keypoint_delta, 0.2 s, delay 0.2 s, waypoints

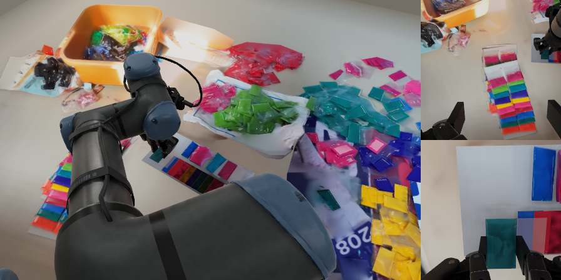R -147 724 525, 0 100 0, 84 0 -54, 33. L -423 332 406, 19 87 46, 90 4 -44, 88. Camera 770, 0 79 62, 100 0 0

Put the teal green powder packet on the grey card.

R500506500527499482472500518
